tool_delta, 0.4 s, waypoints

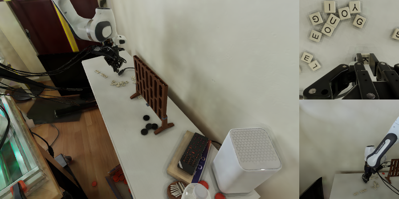R -228 518 817, 0 100 1, -91 -1 42, 18. Camera 568, -2 69 72, 100 3 0

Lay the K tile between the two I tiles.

R516551490501500587482
